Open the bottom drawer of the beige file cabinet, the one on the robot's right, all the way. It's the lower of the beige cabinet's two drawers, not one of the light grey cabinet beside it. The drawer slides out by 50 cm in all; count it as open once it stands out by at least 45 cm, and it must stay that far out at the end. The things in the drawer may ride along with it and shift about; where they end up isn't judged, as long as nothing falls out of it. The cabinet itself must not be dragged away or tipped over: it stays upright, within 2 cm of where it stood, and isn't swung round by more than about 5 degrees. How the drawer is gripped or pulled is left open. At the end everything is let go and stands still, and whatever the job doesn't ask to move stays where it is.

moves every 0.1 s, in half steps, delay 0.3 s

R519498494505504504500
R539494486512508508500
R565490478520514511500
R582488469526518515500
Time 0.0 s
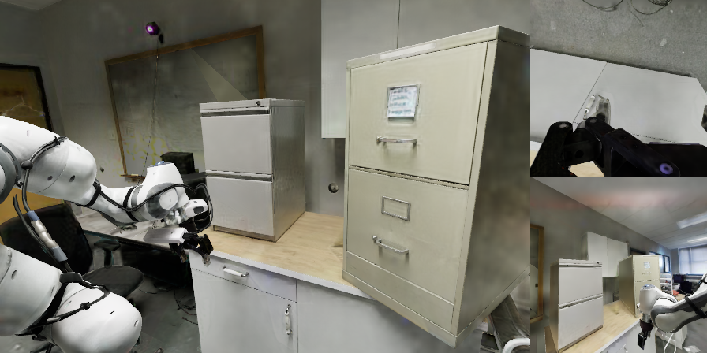C514 R439621444518598509408513538088e389519331

R586486464528518516500
R585484461530518517493
R585484461531518515493
R580484464531516515495
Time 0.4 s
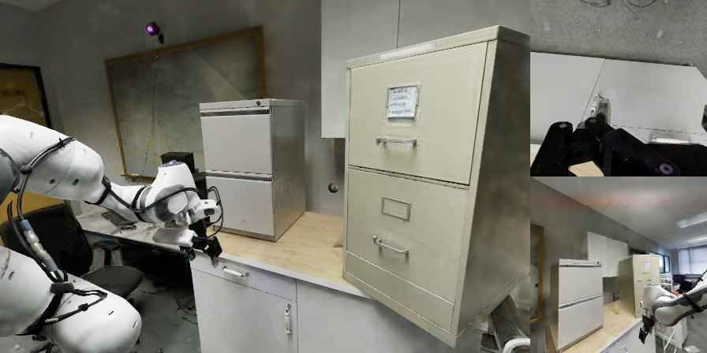C514 R447620442513598515411505545088e390519330

R580484464531516515500
R582484465533518515500
R579484468531516515500
R581484468531518515494
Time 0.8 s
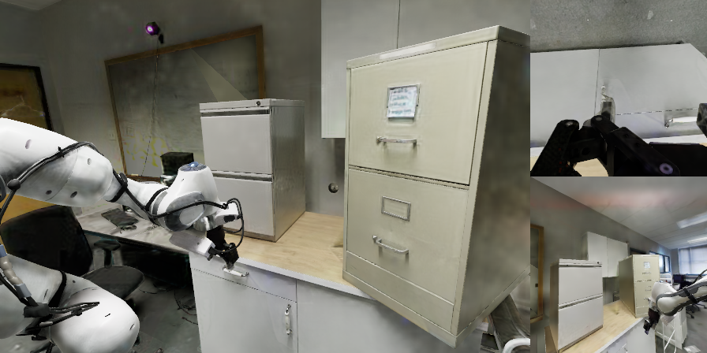C514 R461618437508596527416491554081e391520326

R584482470531518515494
R586480472529518514500
R591480474529518514500
R595482475528518516500
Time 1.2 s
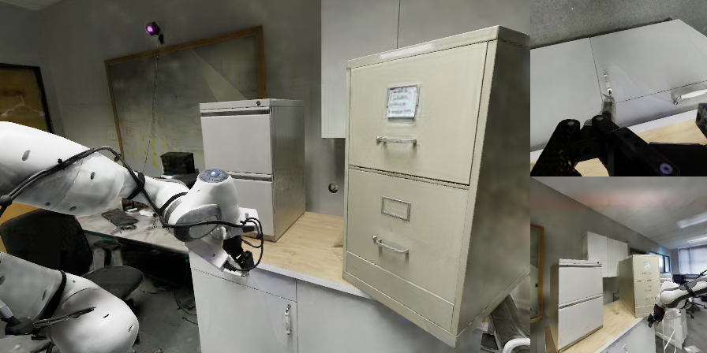C514 R473616432503591540423476560077e393521324

R591484480528516516500
R595484482528516516495
R597484482528518516495
R594484484526516515500
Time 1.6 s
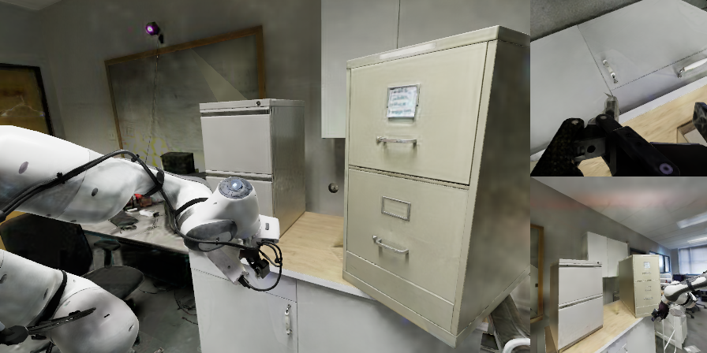C514 R485614427501585553432461563075e397521322

R597484482526518515500
R599484481526516515500
R595484482525516515500
R596482480526516515495
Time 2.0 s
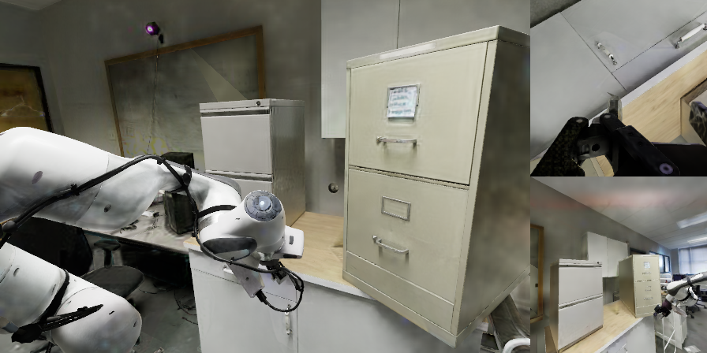C514 R498612423500576565443447563070e405521321

R596480480528514516495
R591480480526514515500
R595478482528514516500
R597478482528514516500
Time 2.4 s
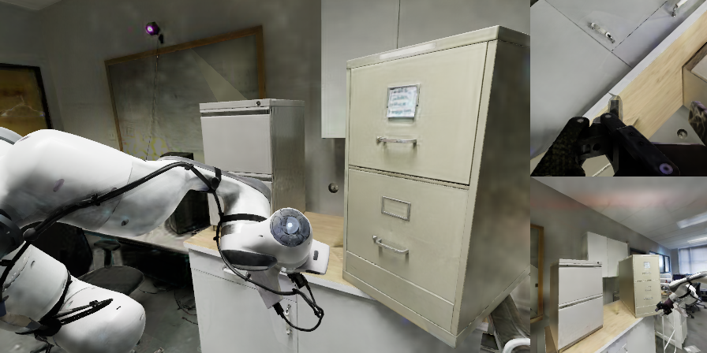C514 R512610420503567574454435561067e413521321

R594478484528514516500
R597478482528514516494
R597476482529516514494
R594474484529514514500
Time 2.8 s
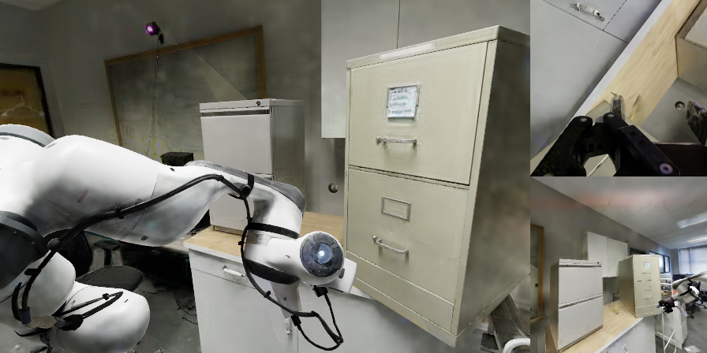C514 R523608416504558581464425556065e421522321

R596472486531516515500
R597468487533516515500
R595468488535516516500
R599468489537516517495
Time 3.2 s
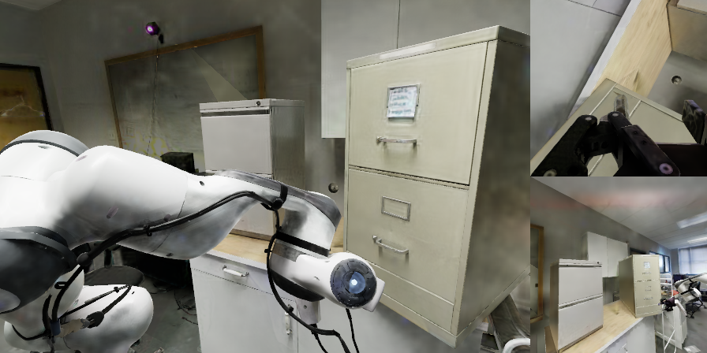C514 R537607413508549587476417550059e430525321

R601468490538518519495
R600470492538518519500
R604470498538518519500
R606472500538520517500
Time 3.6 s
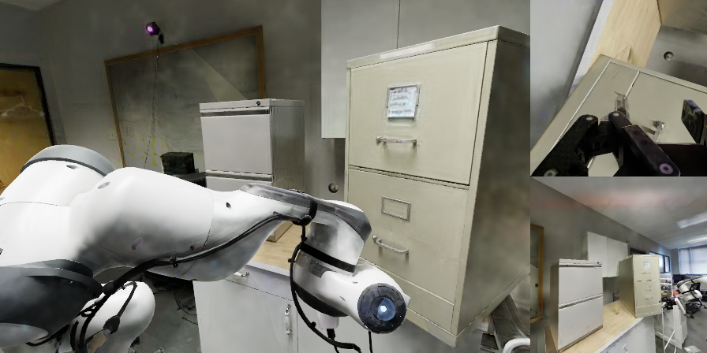C514 R550605410514540591485410542058e439530317

R605476502537520517500
R584482501528516512500
R576486507524514510495
R568488511522512510495
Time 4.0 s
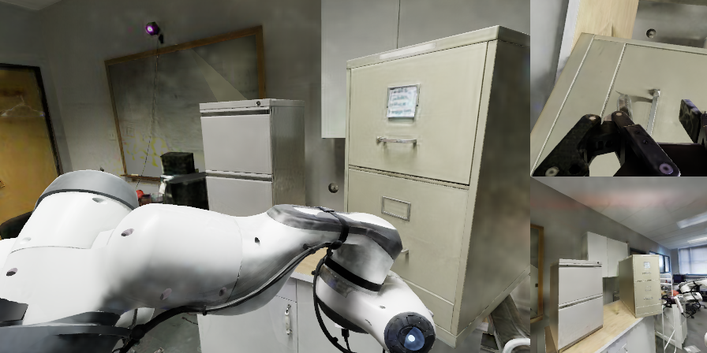C514 R563602409519528594496404529053e447539313

R563488513520512511500
R557490513516512508500
R551492511514510507500
R546492507513510506500
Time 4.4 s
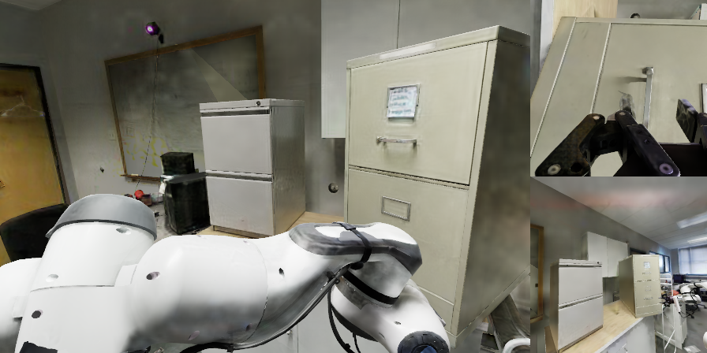C514 R572601410524518595504402517048e453546310

R542494506513510506500
R541494503511508506500
R540494505511508506500
R537494504509508505500
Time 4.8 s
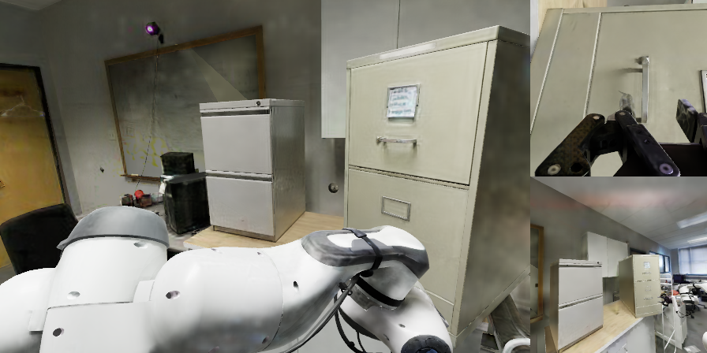C514 R577601412527514595507401512048e457550310

R531494502508506503500
R525496500506506502500
R522496497506504502500
R520496496504504501500
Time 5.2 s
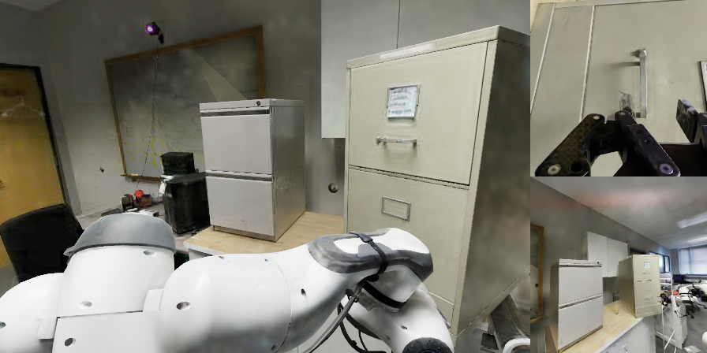C514 R580600413528512595509401509048e458552310

R520496496504504501500
R517496499
R513498500
R506500502
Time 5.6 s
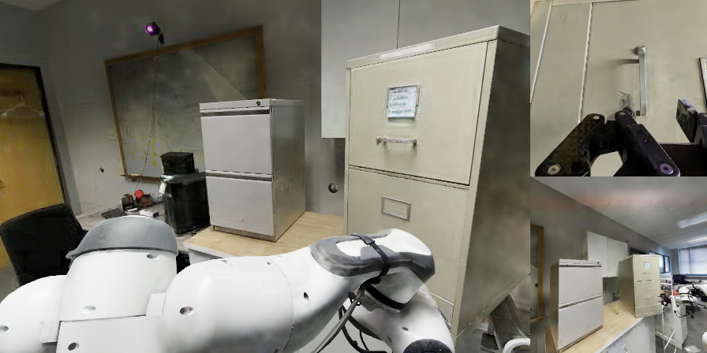C514 R581600413529510595510401508048e459553310

hold
hold
hold
hold
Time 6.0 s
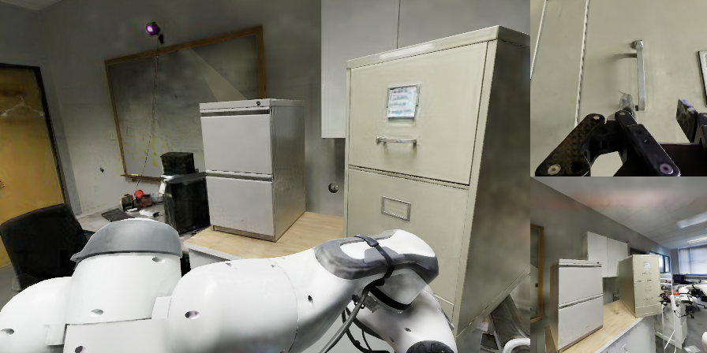C514 R583600413530509595510401506048e460554311

R502500513
R506502527
R512504551
R517504563500498500500
R518504565
R516502546
R516504535
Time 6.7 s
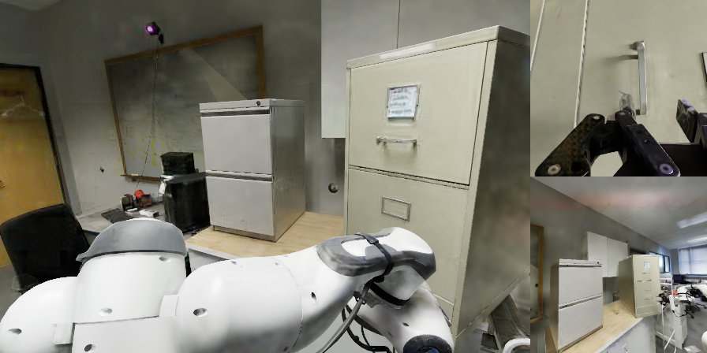C514 R584600417530510595510401507048e462555312

R512502525500498500500
R512502521
R512502521
R510502520
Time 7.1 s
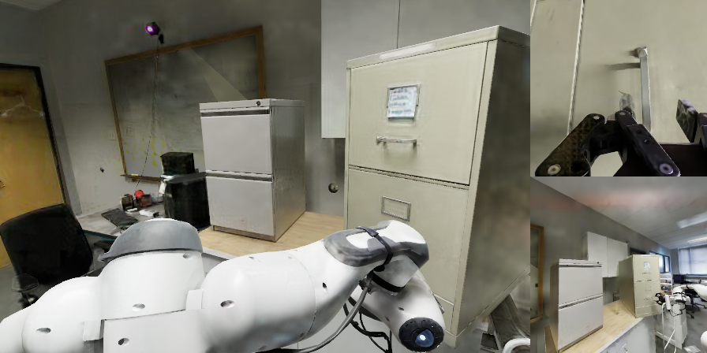C514 R585601425530510595511401507048e466557316

R508504520
R508504520
R506504519
R506502515
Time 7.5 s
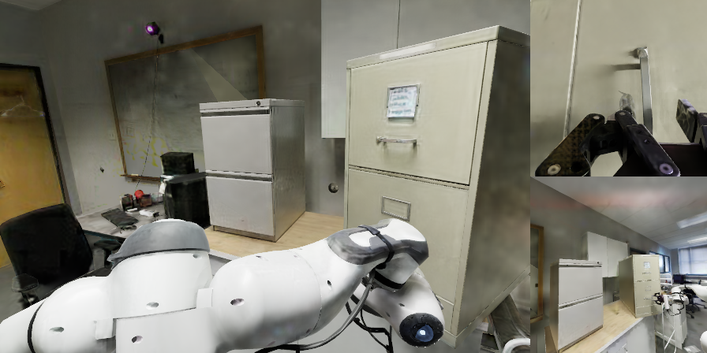C514 R587601428529509595511401506048e468558318

R504502508499498497460
R503502503499498497460
R503502499499498497460
R501502498499498497465
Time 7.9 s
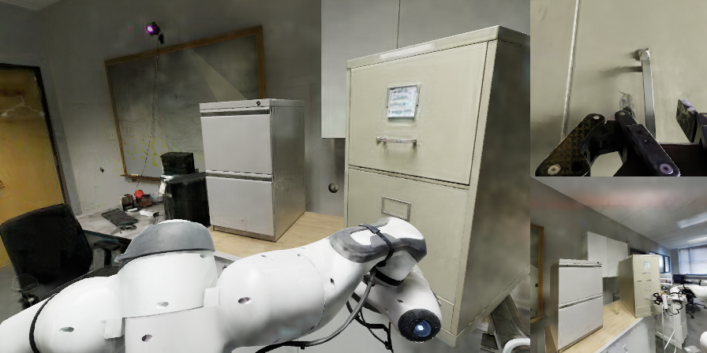C514 R587601431529509595511401506047e470559319

R500500500499496497476
R500494500499498497486
R500490500499498497489
R500490500501498498489
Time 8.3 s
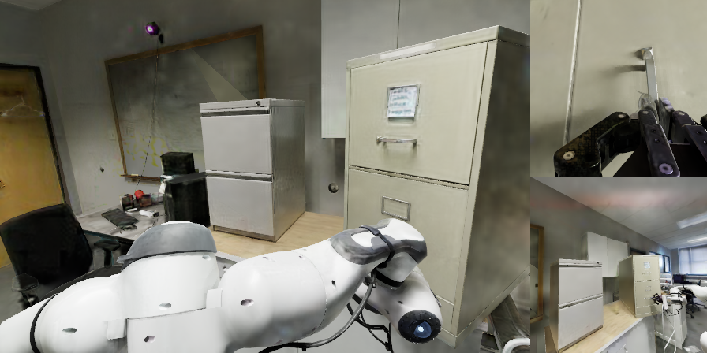C514 R588602431529510595512401506012e470559319

R500490500501498498489
R500490500
R500490500
R500490500
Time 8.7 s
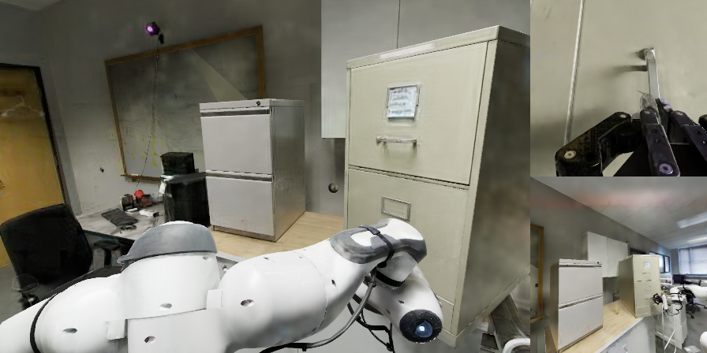C514 R588603431529510595511401508011e470559319

R500490500
R500490500
R500490500
R500490500
R500490500
R500490500
R500490500
R500492500
R500492500
R500492500
R500492500
R500492500
R500492500
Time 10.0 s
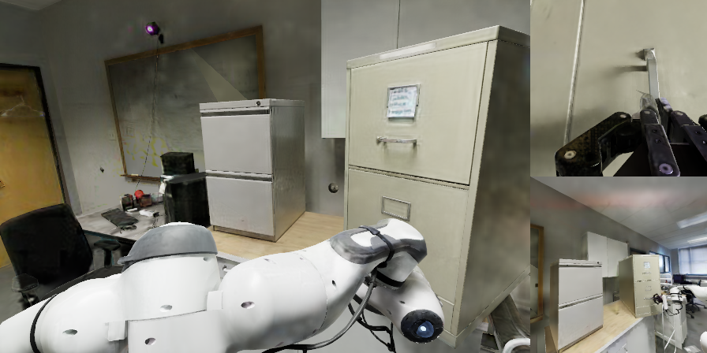C514 R588603431528510595510401508011e470560319

R500492500
R491496495
R481500487
R462500474
R445500464
R423500448
R403500437
R393500430
R388500426
R386500425
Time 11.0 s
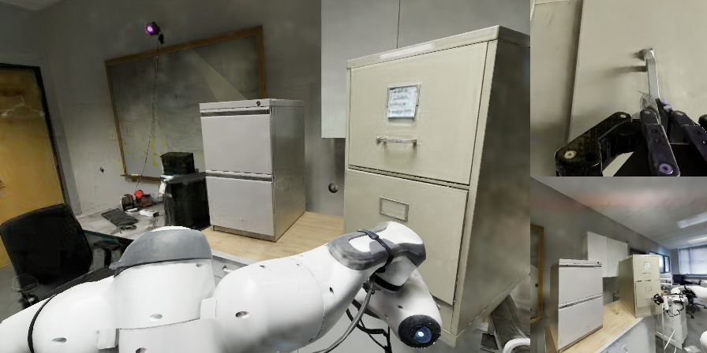C514 R584603429528509596511401506011e468560316

R388500426
R390500427
R390500427496504501490
R392500427
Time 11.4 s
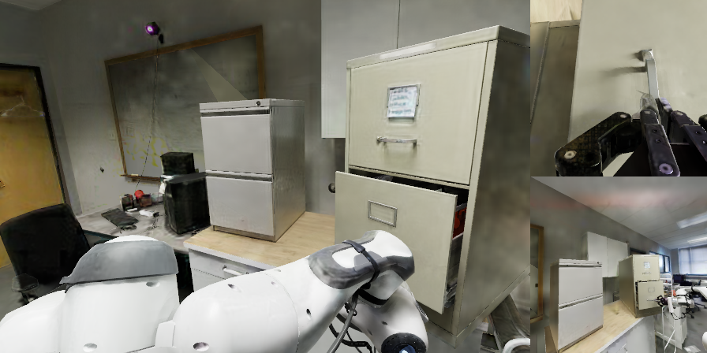C514 R573603421527508596510401505011e459558307

R392500427
R392498427
R392498427
R392498427
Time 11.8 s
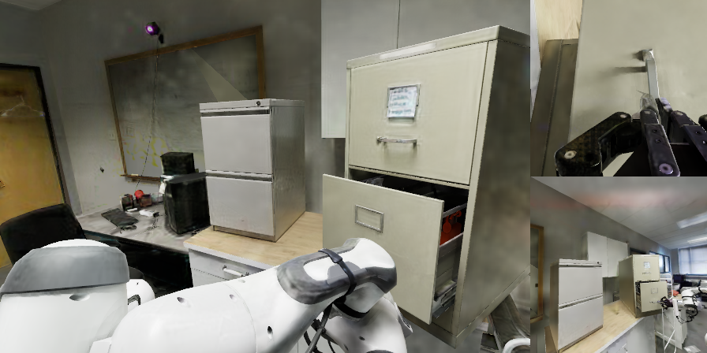C514 R562603414527508596510401505011e449555300

R392498427
R392498427
R394496428
R394496428
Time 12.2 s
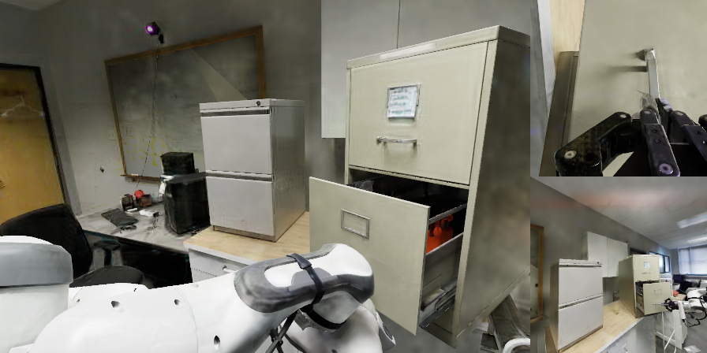C514 R549603406528510596510401508011e435551295

R394496428
R394496428
R395496428
R395496428
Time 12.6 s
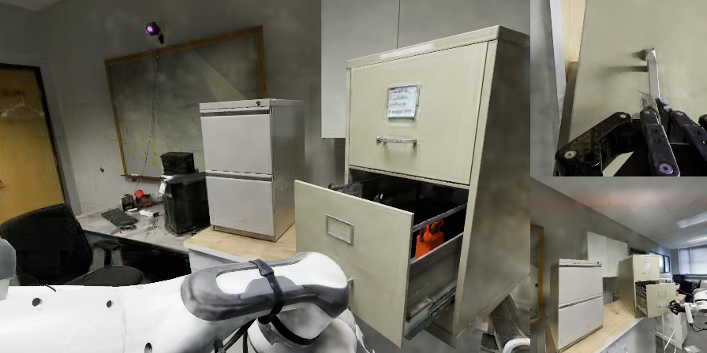C514 R537603398528511595510401509011e421547293

R397496429506502502490
R397496429508502503490
R399494430508502503490
R399494430509504503490
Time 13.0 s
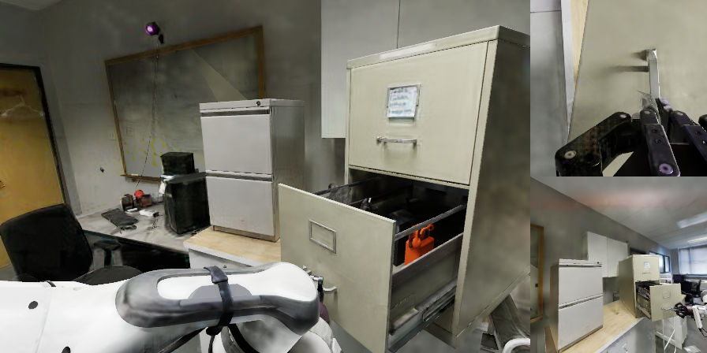C514 R525603390527512595509401510011e406544294

R401494430509504503490
R403494431509504503490
R402494433509504503490
R404494434509506503490
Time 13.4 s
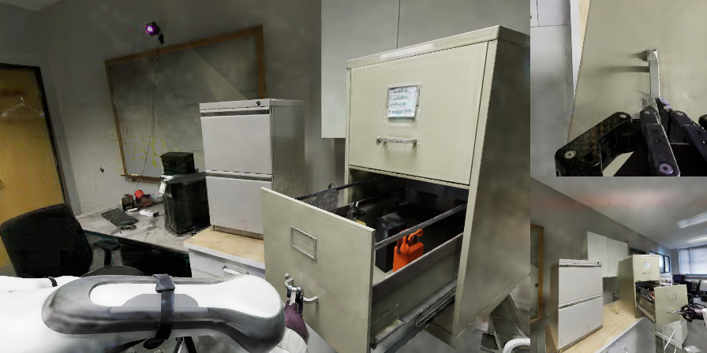C514 R513603382526513596509401511011e391542298

R404494434509506503490
R406494434510508501490
R408494435510508501490
R433494450510508501490e417518550
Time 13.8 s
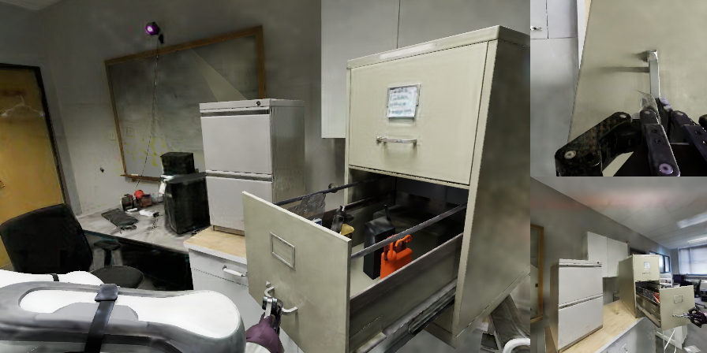C514 R501603374525514596509401512011e377541304

R439494456510508501490e429518546
R448494461510508501490
R460494469510508501490
R462494470512508502490
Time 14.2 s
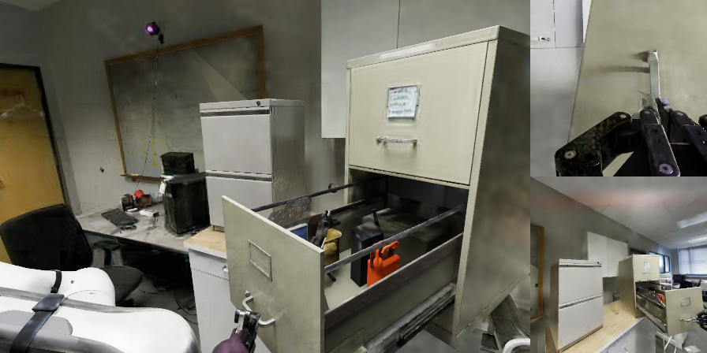C514 R490603367525514596509401512011e366541312

R464494471512508502490
R470494475512508502490
R474494478510508501490
R477494480510508501490
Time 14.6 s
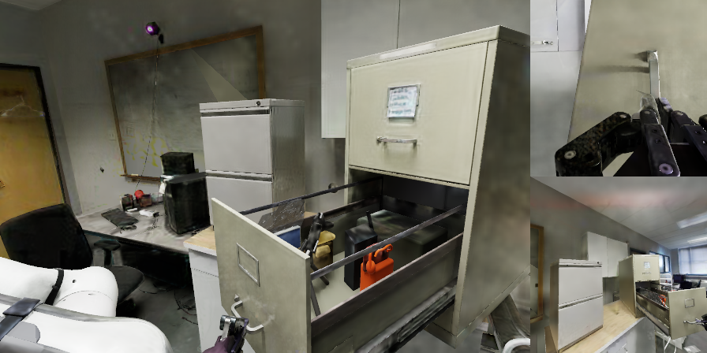C514 R485603364525514596509401512011e362541316

R486494485512508502490e478512514
R489494488512508502490e482510511
R494494492512508502490
R499494496512508502490
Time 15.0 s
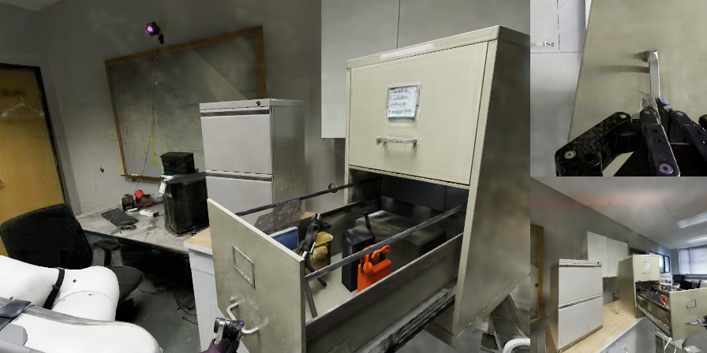C514 R483603362525514596509401512011e360541318

R505494498512508502490
R506494500512508502490
R506494500512508502490
R506494500512508502490
R506494500512508502490
R506494500512508502490
R506494500512508502490
R506494500510506501490
R506494500508506501490
R506494500506504500490
R506494500
R506494500
R506494500
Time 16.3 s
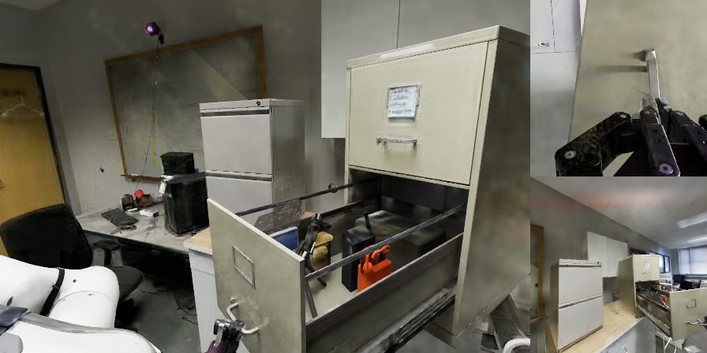C514 R483603362527511596510401508011e360541318

R506494500
R506494500
R506494500500502500537
R506494500500502500537
R504496499498502499537
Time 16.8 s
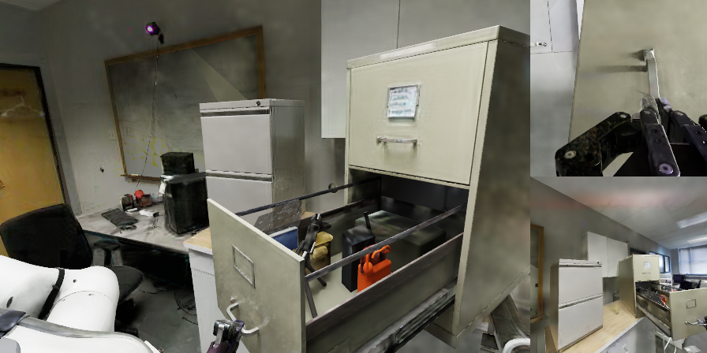C514 R483603362527509596511401507011e360541318

R500506500496498501526
R496516501491498501516
R492526506490496505506
R487534513490494505500
